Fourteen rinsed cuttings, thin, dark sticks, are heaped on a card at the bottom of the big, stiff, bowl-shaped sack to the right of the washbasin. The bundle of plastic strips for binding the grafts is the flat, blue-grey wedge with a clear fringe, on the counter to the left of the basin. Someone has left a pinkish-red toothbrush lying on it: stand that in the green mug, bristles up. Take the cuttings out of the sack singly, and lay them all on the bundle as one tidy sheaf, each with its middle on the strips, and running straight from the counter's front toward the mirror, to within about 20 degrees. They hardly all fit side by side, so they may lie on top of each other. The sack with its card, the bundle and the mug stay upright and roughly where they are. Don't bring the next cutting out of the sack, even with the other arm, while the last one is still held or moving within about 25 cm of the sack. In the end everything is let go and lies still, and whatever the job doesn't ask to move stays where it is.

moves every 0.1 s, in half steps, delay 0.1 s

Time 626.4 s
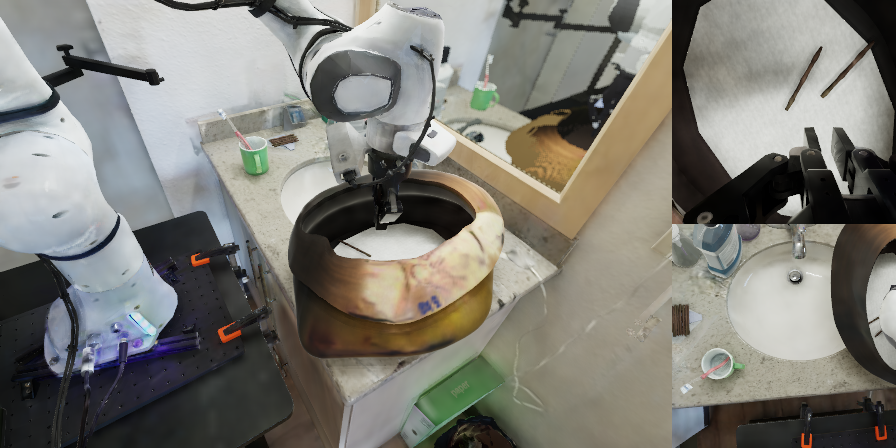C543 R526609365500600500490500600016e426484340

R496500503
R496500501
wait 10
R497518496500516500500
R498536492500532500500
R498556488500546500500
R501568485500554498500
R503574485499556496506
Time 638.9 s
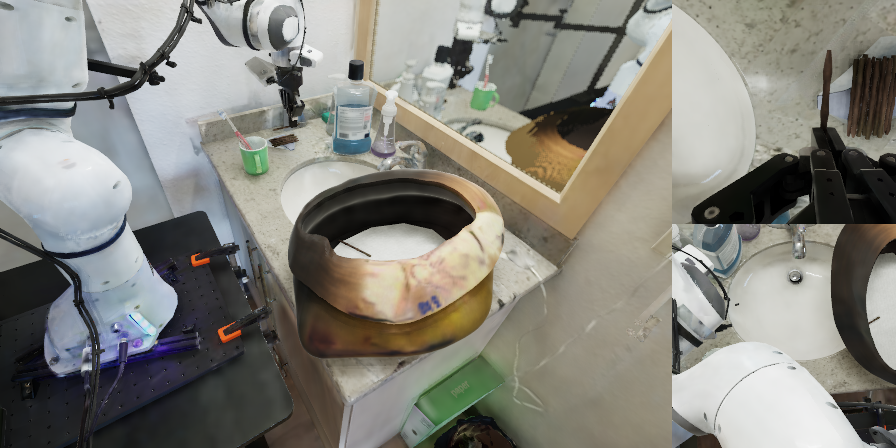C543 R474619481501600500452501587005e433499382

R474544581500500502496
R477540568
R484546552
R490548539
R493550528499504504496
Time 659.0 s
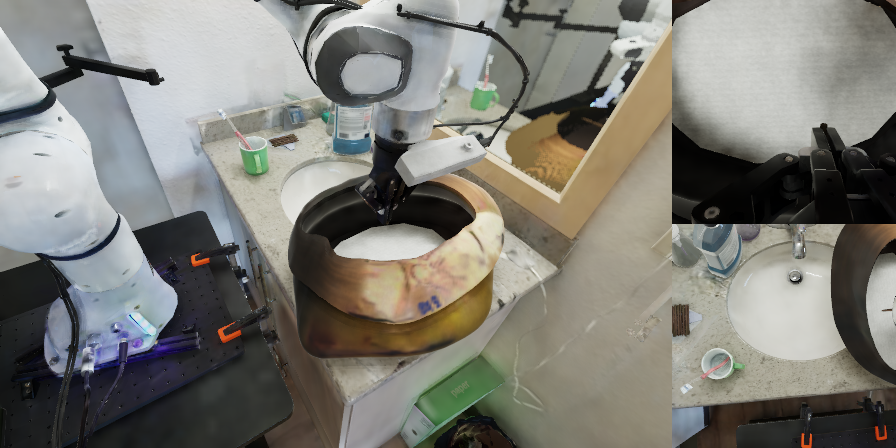C543 R527601362499600499412499452005e423483338

R461464569500534498496
R452488585500530500496
R461504567500522500496
R458510564500522500496
R454508566500524500496
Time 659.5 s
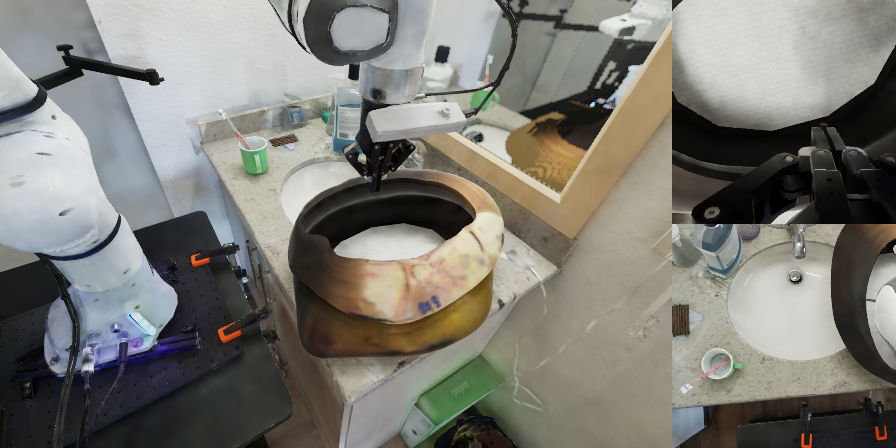C543 R521594374500600499404499471005e417483337

R456506564502524500496
R452506573502524498496
R449506578502526500496
R454508573504524499496
R452510577504524499496
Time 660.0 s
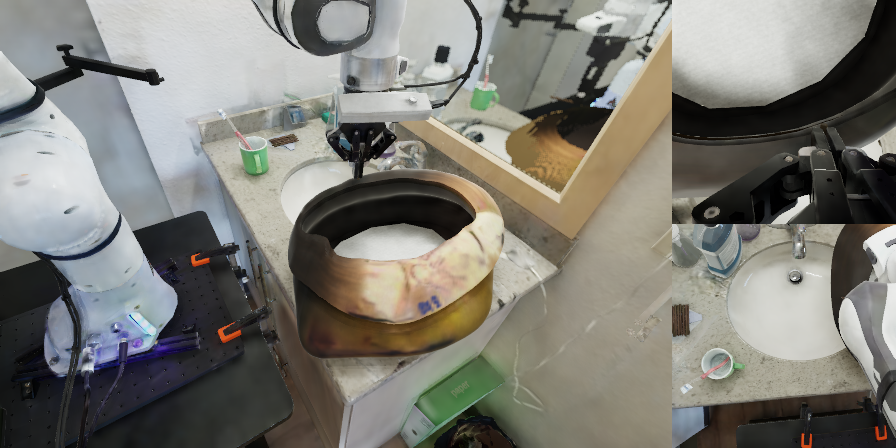C543 R514595386499600498401499486005e416483338

R451514581504526499496
R454514575506526499496
R453518581506526499496
R454522585508528498496
R459522580508526498496
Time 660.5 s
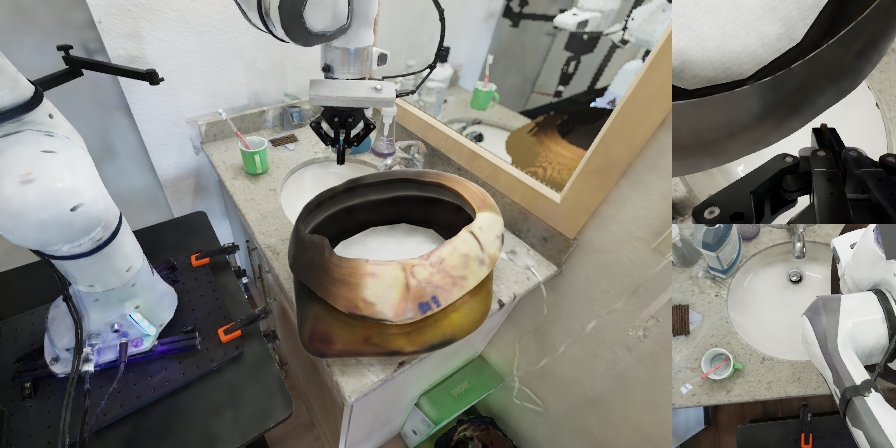C543 R506596399500600496400500501005e415482340

R458528584506526501496
R456532586506528501496
R461534581506526501496
R462538585506526501496
R461540590507528503496
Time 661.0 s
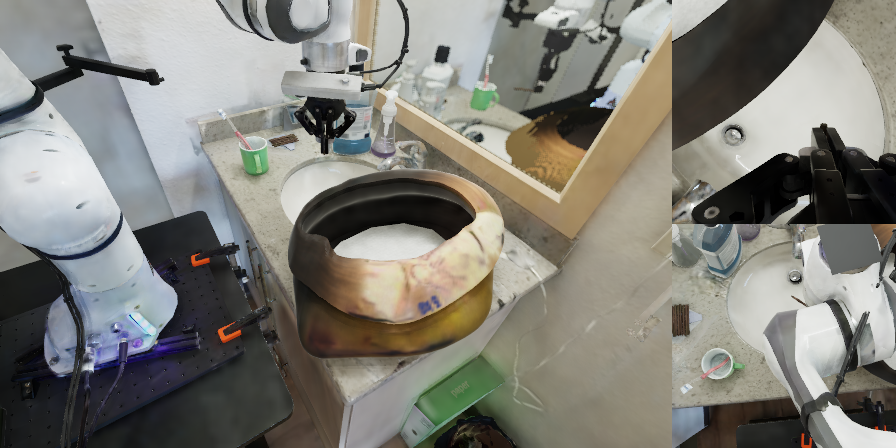C543 R498598412501600497402502517005e415483343

R464538585507526503496
R465538589507526503496
R464538595507528503496
R462538602507530503496
R469534586507524503496
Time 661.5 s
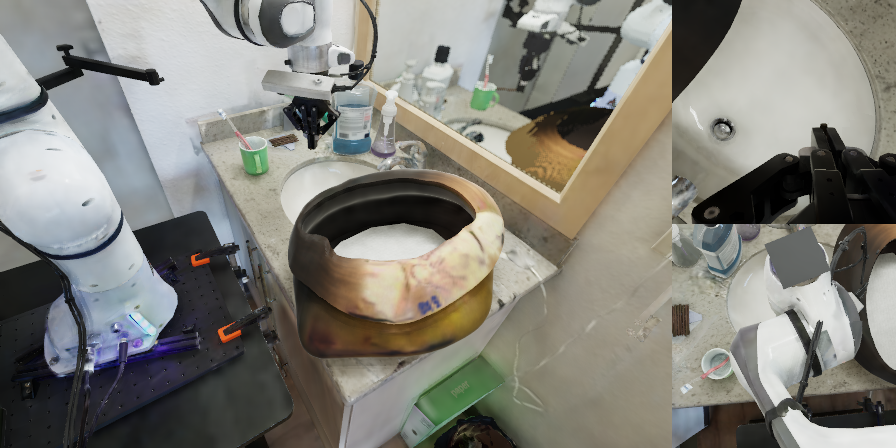C543 R491603425501600497406502533005e418483347

R469536588505524505496
R467536590505526505496
R465540599505530503496
R469536586505524503496
R467538588505524503496
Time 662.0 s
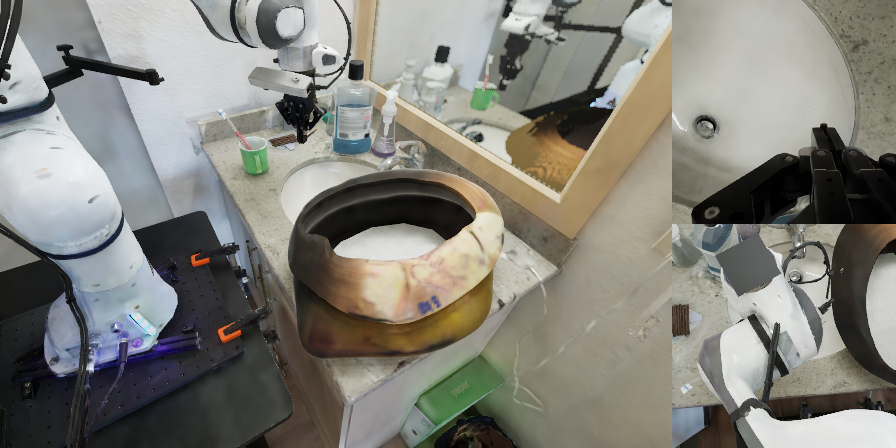C543 R483607438501600498412502548005e421485354

R469540588505526503496
R466542595505528503496
R472538583502522502496
R470540586502522502496
R469540588502524502496
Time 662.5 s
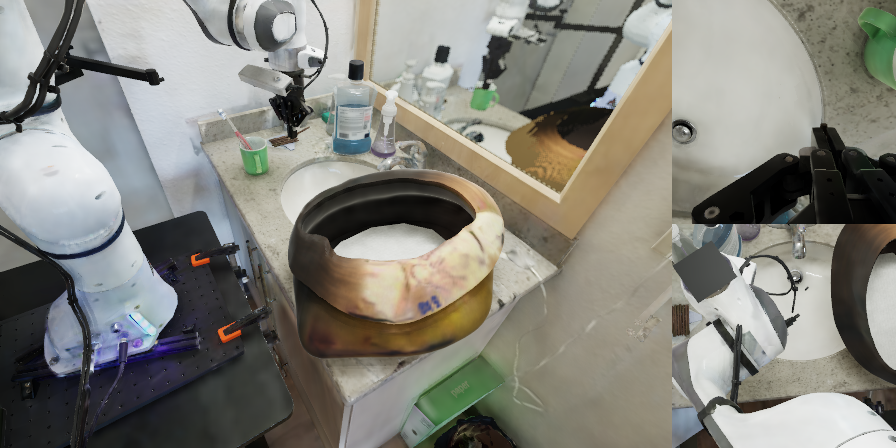C543 R476612451500600499421501561005e425487361

R464542595502528502496
R472538583502522502496
R470540586502522502496
R469542588502524502496
R464544595502528502496
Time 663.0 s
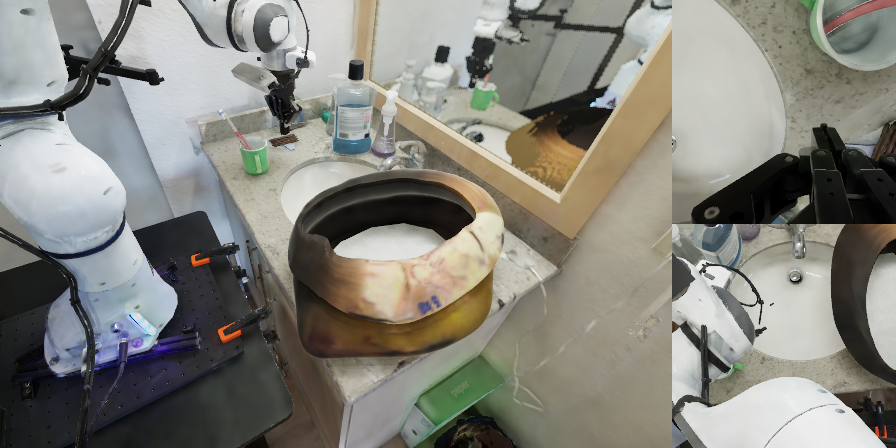C543 R469616464500600499431501572005e428491370

R468540584502522502496
R469544586502522502496
R470546584502524502496
R470546584502524502496
R476542572500518502496
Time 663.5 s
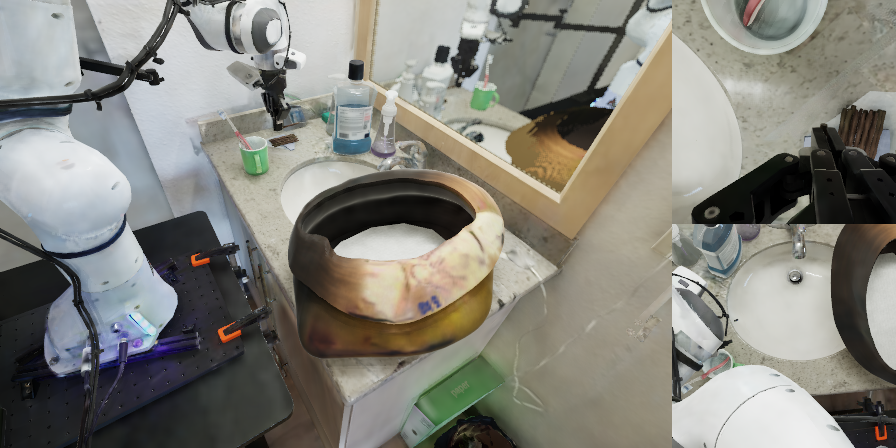C543 R462620477500600499443501582005e430496378

R485548556500512502496
R494552540500508502496
R500552529500506502496
R501550524
R500544522
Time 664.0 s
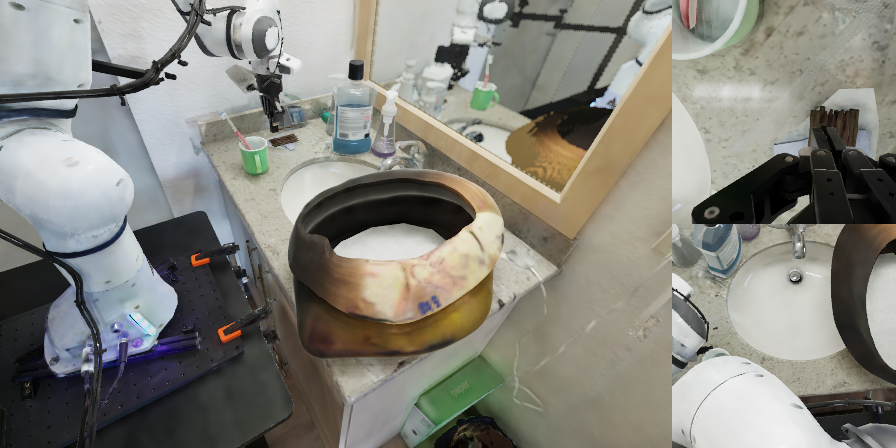C543 R459626484500600499448501586005e431500385

R499540523
R499538523502504500496
R498536521
R498536521
R498532519
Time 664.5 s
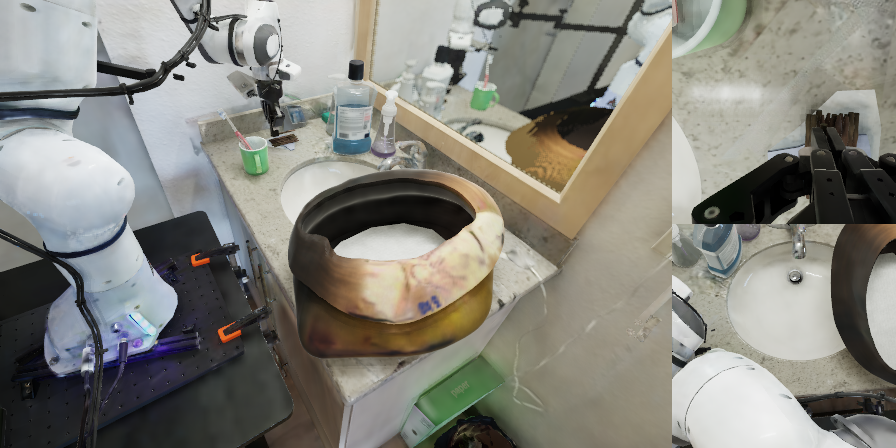C543 R459630486500600498450501586005e432503388

R499526516
R501522514
R503520514
R503518514
R500518512
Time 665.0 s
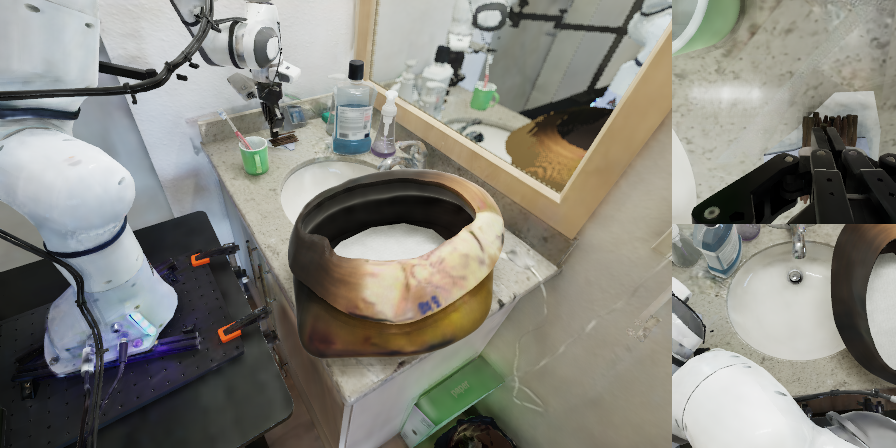C543 R458631486500600498450501587005e432504389

R500518510
R500514508
R501506504
hold
hold
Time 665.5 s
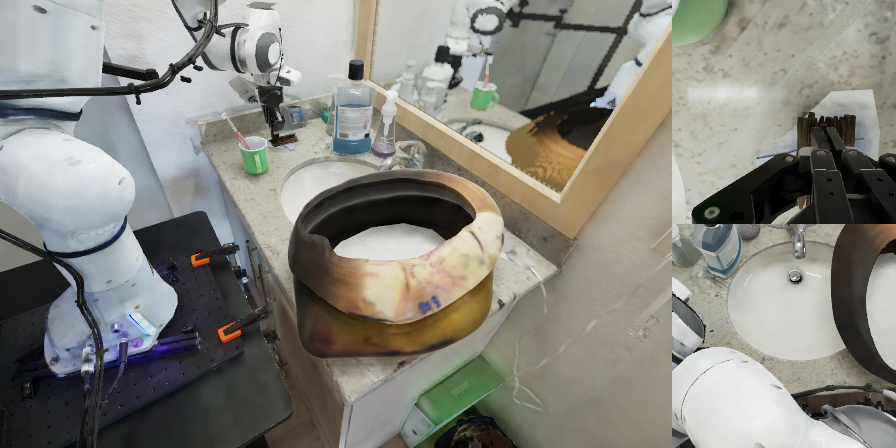C543 R458634488500600499450500587005e433505390

R500496498
R500496498
R499498496
R499498496
R499498496
R499498496
R499498496
R499498496
R499498496
R499498496
R499498496
R499498496
R499498496
R499498496
R499498496
R499498496500500500514
R499498496500500500512
R499498496500500500510
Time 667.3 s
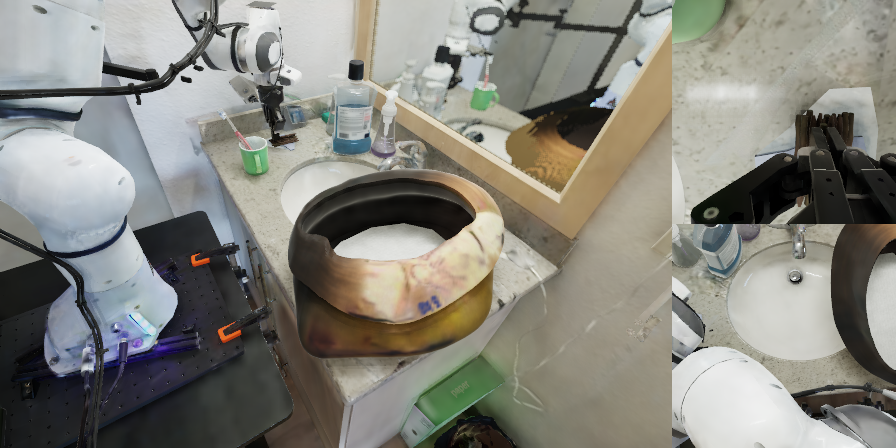C543 R459634488500600500450500587011e433505390

R499500496
hold
hold
hold
hold
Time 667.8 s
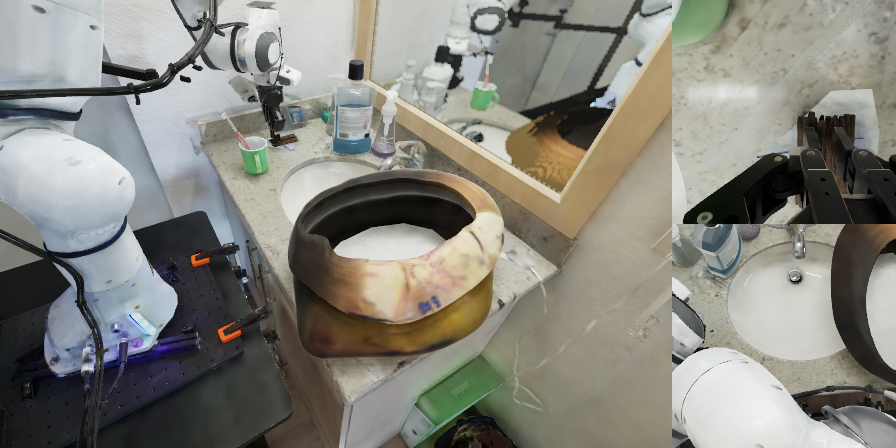C543 R458634488500600499450500587016e433505390

hold
hold
hold
hold
R502470502
R503440504
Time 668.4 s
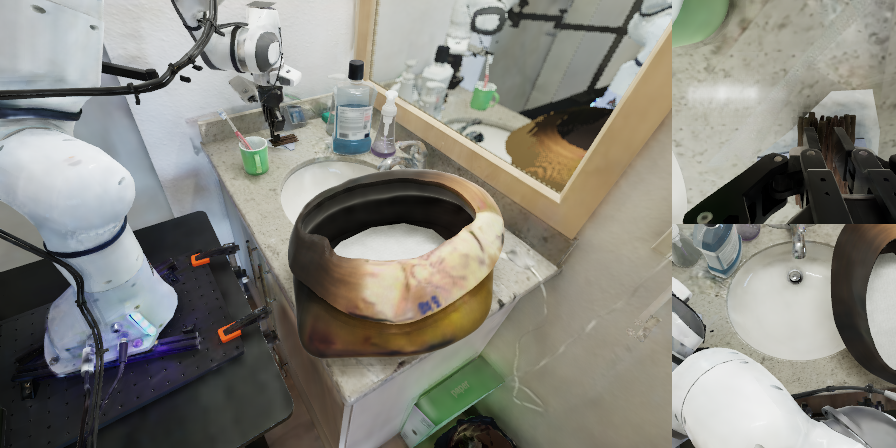C543 R458634488500600500450500587016e433504390

R514412509
R523396514
R536386527
R546384536
R533420532499498506500
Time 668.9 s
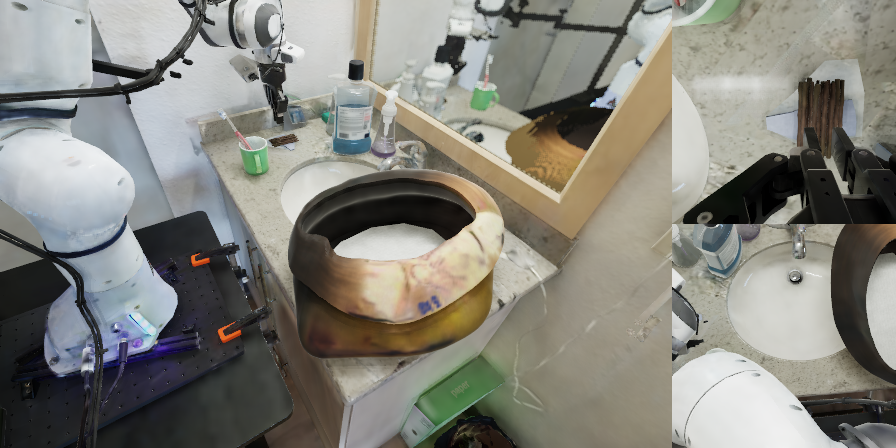C543 R463617489503600500452501587016e431500385

R515458525500496508500
R500490518500496508500
R491506514498494511500
R489508515498494511500
R489508517500494510500
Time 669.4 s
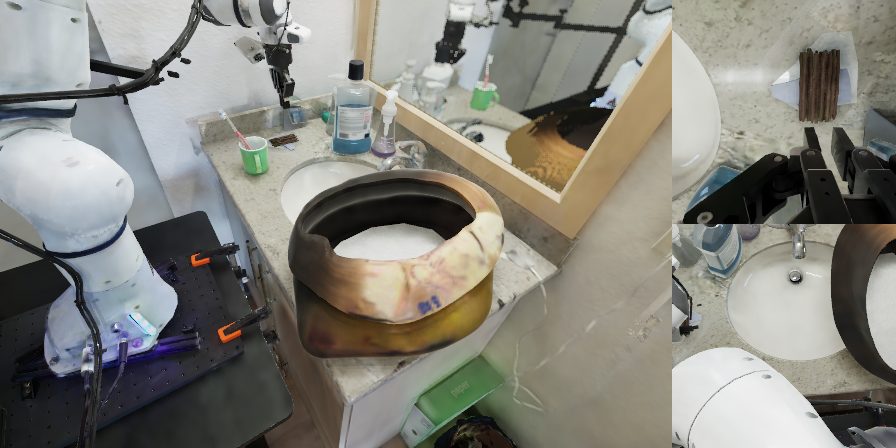C543 R467609491503600500452502588016e431500384

R493506518500496508500
R497506515
R500504510
R499502506
hold
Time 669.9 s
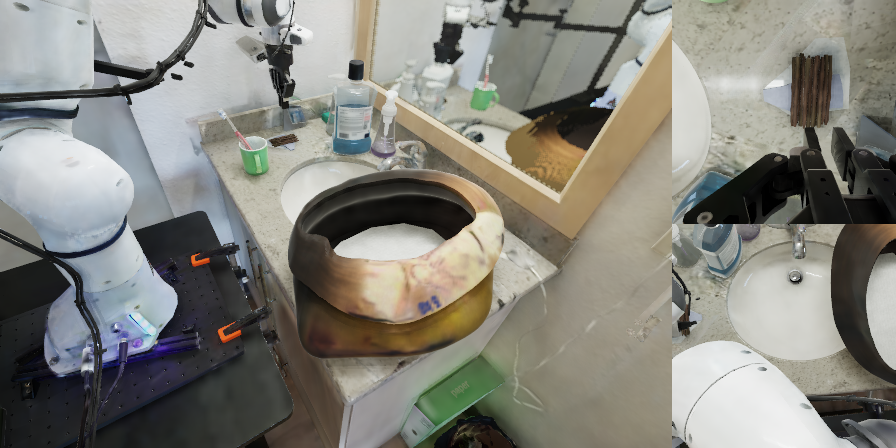C543 R467610493500600500450500587016e432501386

hold
hold
R499498496
R501498496
R501498496
R499500496
R499500496
R499500496
R499500496
R499500496
R499500496
R499500496
R499500496
R499500496
R499500496
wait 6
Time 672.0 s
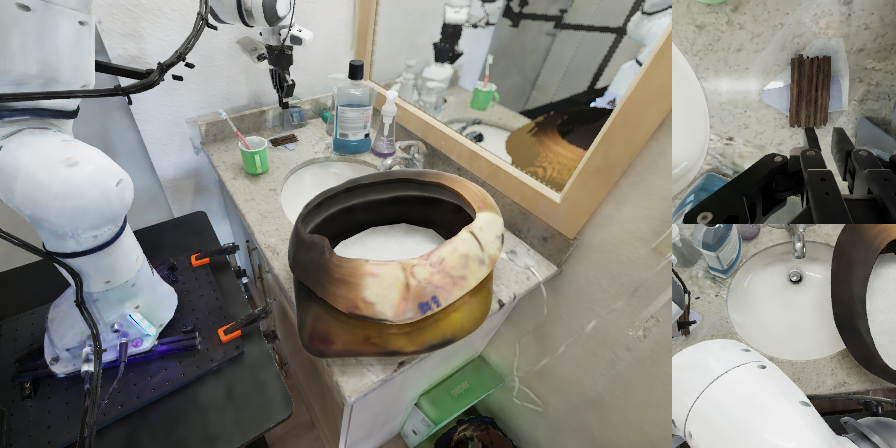C543 R466610493499600499450500587016e432501386

hold
hold
hold
hold
hold
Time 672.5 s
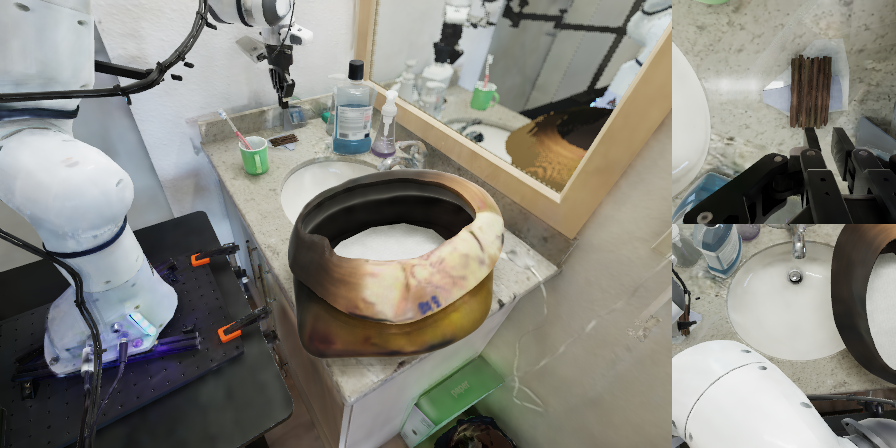C543 R466610493499600499450500587016e432501386

done
